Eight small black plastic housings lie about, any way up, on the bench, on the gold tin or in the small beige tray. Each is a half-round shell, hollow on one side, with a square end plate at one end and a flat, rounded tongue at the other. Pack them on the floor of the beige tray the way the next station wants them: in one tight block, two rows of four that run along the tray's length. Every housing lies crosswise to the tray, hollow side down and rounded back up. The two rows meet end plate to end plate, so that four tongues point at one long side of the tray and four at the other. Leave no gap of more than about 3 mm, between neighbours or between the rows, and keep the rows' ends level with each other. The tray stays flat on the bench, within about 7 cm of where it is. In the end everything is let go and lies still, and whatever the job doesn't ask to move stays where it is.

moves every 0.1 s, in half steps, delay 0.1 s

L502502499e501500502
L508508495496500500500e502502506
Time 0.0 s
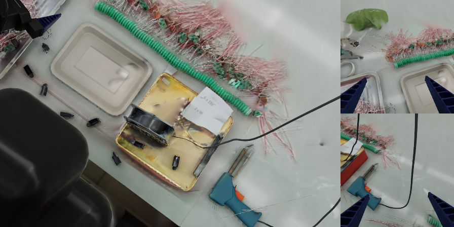C579 R577748231508558581600498491104e516670161 L428749370566556550562497422103e342725288

L516518488491500501500e503502512
L524528482489500502500e504502517
L528538477486500504500e505504523
L533546470484502505500e507504529
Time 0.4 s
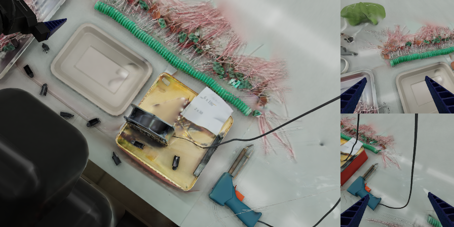C579 R577748231508558581600498491104e516670161 L432753368565559547563492423103e343725290

L535550466483500506500e508504531
L535556459480498510500e511504536
L535558454481498512500e511504540
L531562452483498514500e511502540
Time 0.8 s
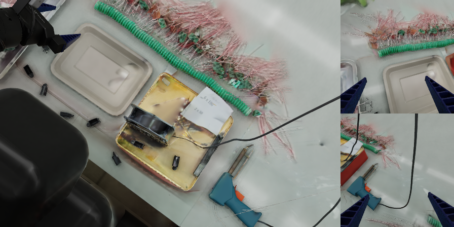C579 R577748231508558581600498491104e516670161 L439765359560570539565486426103e345726297

L523564450484496515500e512500542
L515562453486494516500e512498542
L506560454490492518500e514496544
L498558456493490519500e515494545
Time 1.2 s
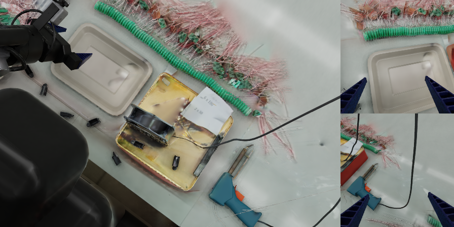C579 R577748231508558581600498491104e516670161 L442778350549580535571486431103e347726306

L491554460497488518500e515492545
L481550470502488518500e514488544
L475544476505488516500e512486542
L466538484511486514500e511484540
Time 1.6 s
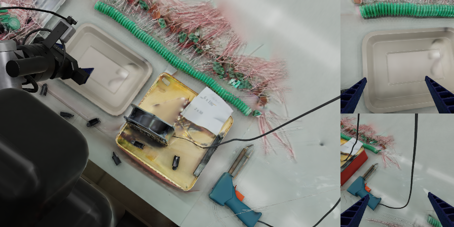C579 R577748231508558581600498491104e516670161 L439788344536584540580495440103e350723315

L462530489514484510500e511482540
L459522495514486507500e510480538
L457514504518486505500e509480537
L455506507520486502500e510478534
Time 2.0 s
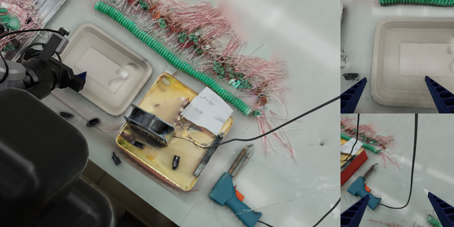C579 R577748231508558581600498491104e516670161 L430792344526580554587505450103e352720322

L457500511521488499500e506476532
L456494514521490496500e504476528
L459488514519492493500e503474527
L460486516518492491500e502474525
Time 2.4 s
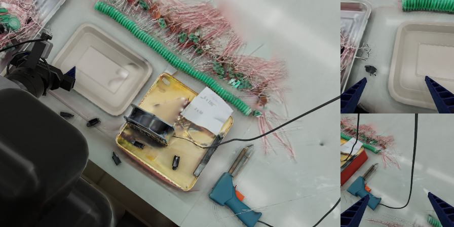C579 R577748231508558581600498491104e516670161 L422791346524570567591508459103e353715328

L465482515518494491500e502476522
L468482513515496490500e502478518
L471480511512496490500e501478516
L474480512511496491500e500480514
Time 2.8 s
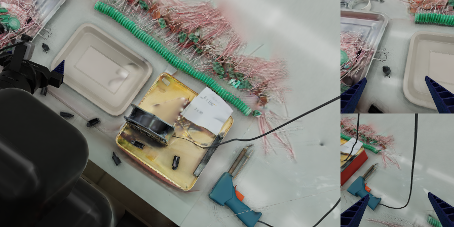C579 R577748231508558581600498491104e516670161 L416787349526560575593504464103e353711332

L480484510509498492500e499482510
L484486508507500493500e498486508
L487490506506500494500e500488507
L492492505e500494504
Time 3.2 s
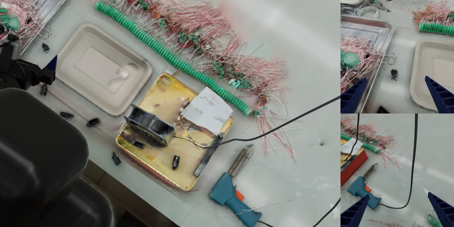C579 R577748231508558581600498491104e516670161 L413784350529555578594500465103e353708334

L497496502e499496503
hold
hold
hold
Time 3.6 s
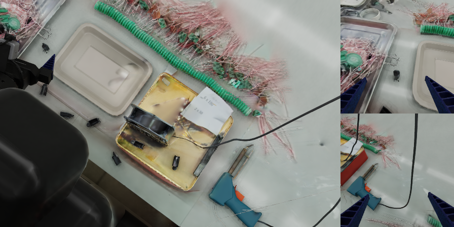C579 R577748231508558581600498491104e516670161 L412783351529554579594500465103e353707334

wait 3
R492502503500498500500e499500498
R472508508499492503500e495504496
R444514512496484505500e490506495
R418518519495478508500e485510491
R398520522494472509500e481512489
